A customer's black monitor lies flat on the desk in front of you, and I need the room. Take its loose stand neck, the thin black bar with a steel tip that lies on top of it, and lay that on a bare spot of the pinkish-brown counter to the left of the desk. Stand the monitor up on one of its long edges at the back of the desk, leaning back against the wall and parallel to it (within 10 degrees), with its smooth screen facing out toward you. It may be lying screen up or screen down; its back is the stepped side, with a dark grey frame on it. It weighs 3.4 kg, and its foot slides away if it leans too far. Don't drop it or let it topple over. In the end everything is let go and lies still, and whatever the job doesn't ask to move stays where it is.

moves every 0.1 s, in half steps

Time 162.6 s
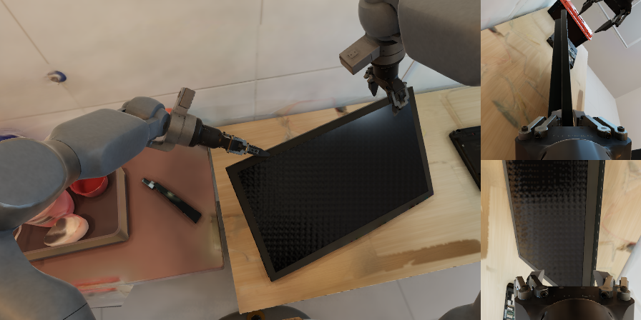C563 R591658371535594500459515590075e585550291 L516672345590543493531426440019e426584282

R504502504500502498500 L502492502508502505490
R504504504 L502494504508502503490
R504504502 L500496504508502503490e493498493
R504502500 L500496504508500505490
R504502500 L500496504506500505490
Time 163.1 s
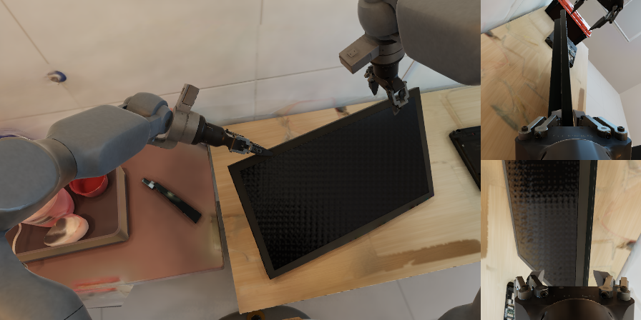C563 R591658372536593500460516590075e584551292 L517670345589546493531430436019e425582280

R504502502 L500496504506500503490
R506502503502502500500 L500496504506500503490
R506502503 L500494504508502503490
R506502503 L500494504508502505490
R504502502 L500496504508500505490
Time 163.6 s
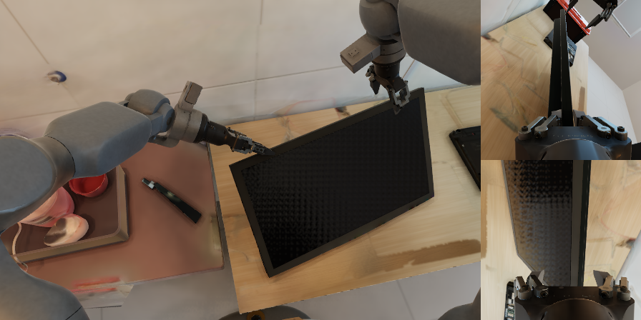C563 R592658373536593501460515591075e585551292 L518668344588547493531433433019e426580279

R504502502 L500496504508500503490e491498493
R504502502500502500500 L499496506508500503490e490500495
R504502502 L497498506
L495502508
L495504508
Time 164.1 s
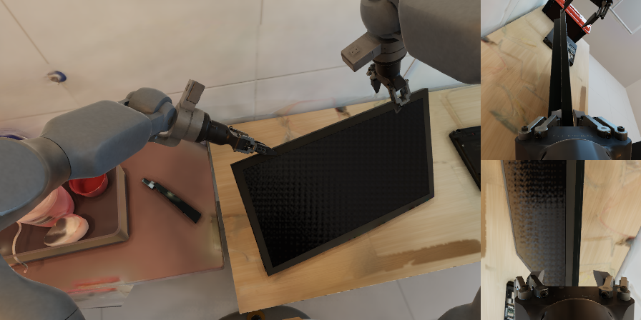C563 R593658373536593501461515591075e585551292 L519666344587548494531435431019e425579278

L495504508
L495504508
L495504508
L495504508
L495502506
L495502506
L498502504
L498502504
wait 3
R504512500494500499500
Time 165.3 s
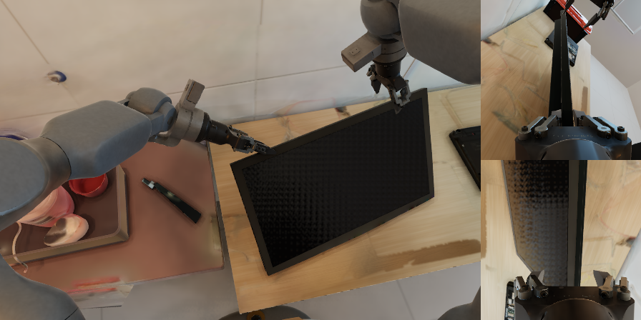C563 R593659373536593500461515591075e584552293 L519667345587549495532436430019e425579278

R510522503486500499500
R511528507482500496500
R509526511484500496500
R501516510492498499500
R503516506496498500500
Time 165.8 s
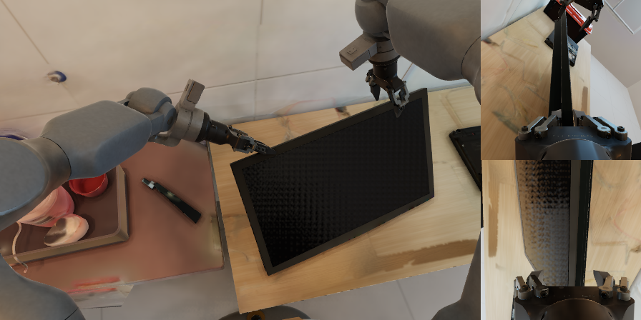C563 R596664374538592489462527588075e582560301 L519667345587549495532436430019e425579278

R508518503496500500500
R510526499494500499500e484518517
R510524501494500499500e483516514
R506514503
R506514501
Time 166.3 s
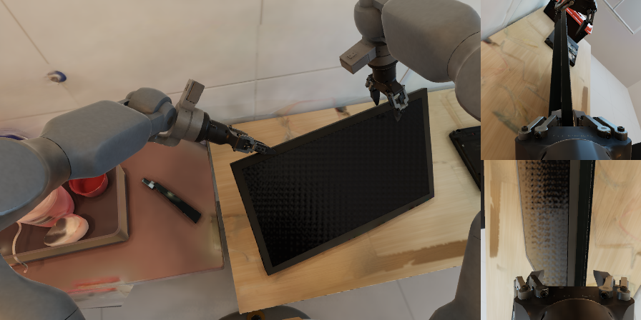C563 R598669374538591485462531587075e580563303 L519667345587549495532436430019e425579278

R506514501
R508518497
R507518495
R506518497
R504516496
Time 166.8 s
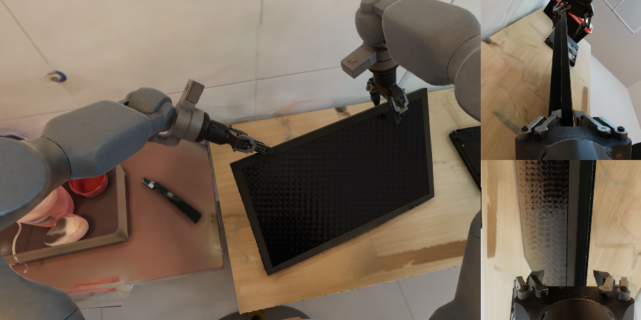C563 R599673374538591485462530587075e581564304 L519667345587549495532436430019e425579278

R504510496
R502508498
R504510498e490502503
R504512498e490502503
R502510496
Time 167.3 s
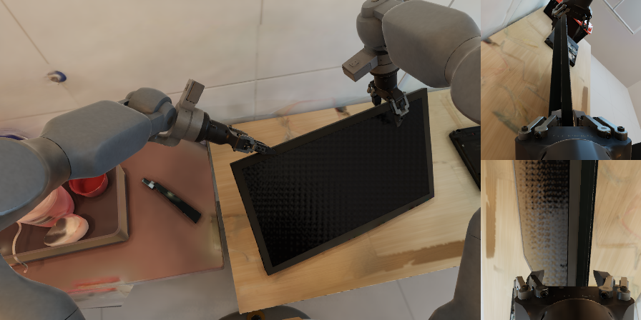C563 R601675373538591485462530587075e580565304 L519667345587549495532436430019e425579278

R500512496
R502510496
R504510498
R504510498
R504512498
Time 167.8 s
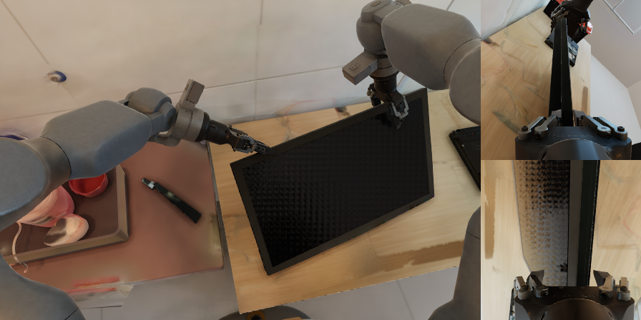C563 R601677373538591485462530587075e580565305 L519667345587549495532436430019e425579278

R504510498
R504512496
R502510496
R500506498498500500460
R498502500500498500460
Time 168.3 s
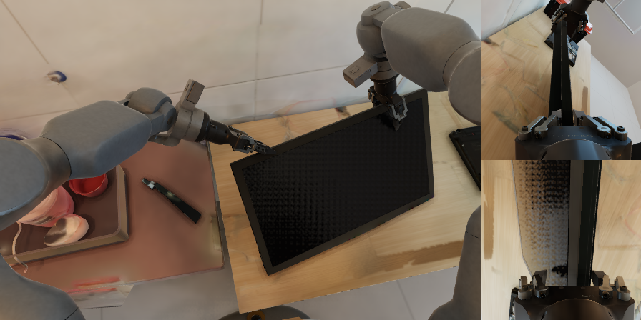C563 R602679373538591485462531587063e580566305 L519667345587549495532436430019e425579278

R498500502500498500460
R500502498500500500460
R500502500500500500460
R500502500500498500460
R501492492 L503494492504500502490
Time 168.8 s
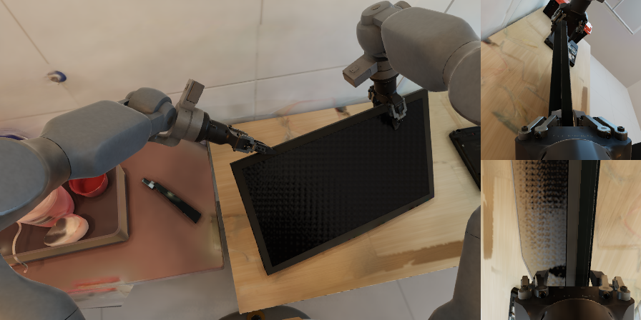C563 R602679373538591485462530587061e581566305 L519667344587549495532436430019e425578278

R503482486502500500490 L506486482508500505490
R501484488 L506488484506502503490
R503486488 L508488485506502503490
R505484486502500502490 L510486481508500503490
R506480482 L512480475510500503490
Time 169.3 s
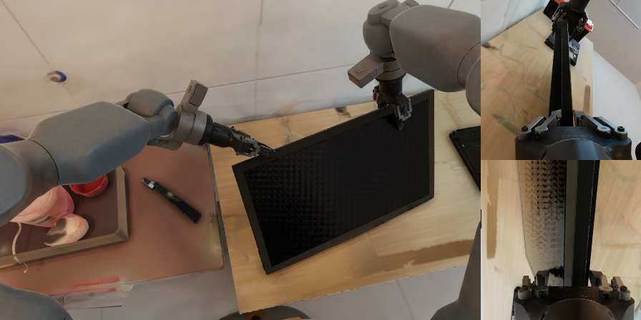C563 R603675370538592486462529588059e582561302 L520663341585552498534442426019e423573274

R505486486 L510486481
R505486486 L510488481506502503490
R508484485502500500490 L510484477508502503490
R508482481504500500490 L513482473508500505490
R508482481 L513482473508500503490
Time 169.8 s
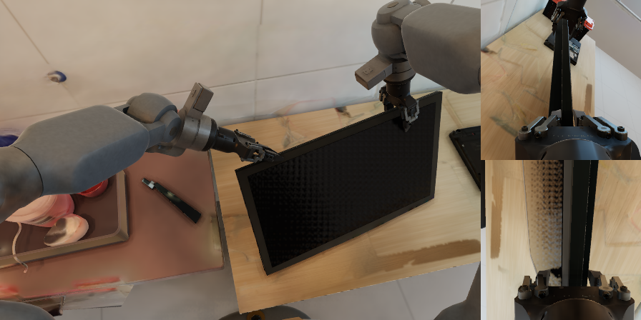C563 R605672366537592488461527588056e585557297 L522660337584555502536448423019e422568269

R508484481502500502490 L513484471510502503490
R510484481 L513484471510502503490
R510484479502500500490 L515484471510502505490
R510484481504500500490 L513486471508502503490
R510486479 L513486471508502503490
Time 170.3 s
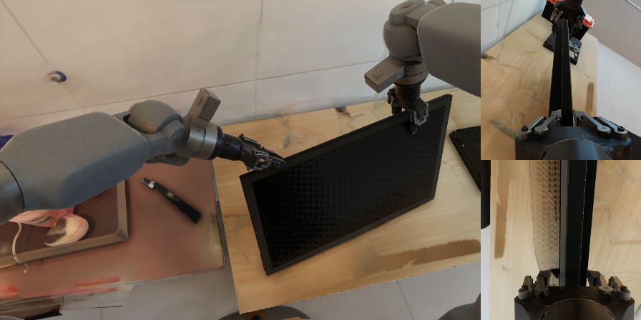C563 R607668362536593490461525589053e588552292 L525656331582557506537455419019e421562263

R510486479 L515486469510502503490
R510486479502500500490 L515486469510502505490
R510486479 L515488469510502503490
R510488479502500500490 L515488469508502503514
R510488479502500500490 L515490469508502503500
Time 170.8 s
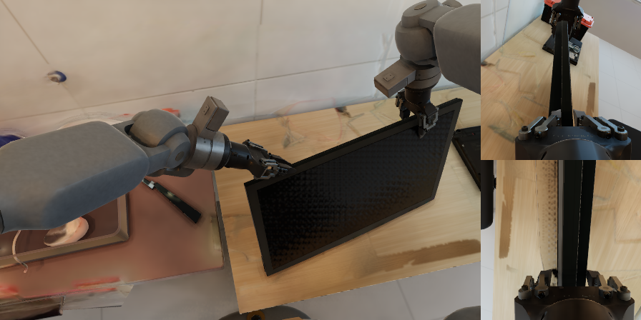C563 R609665357535593492461523589051e591547286 L528650327581558512538463415024e420557258

R512488477502500502490 L515492465508502505500
R512486475502500500490 L506518454503502508492
R512486475 L508516455503502508494
R500500500500500500490 L500500500500500500500
R500500500 L500500500500500500500
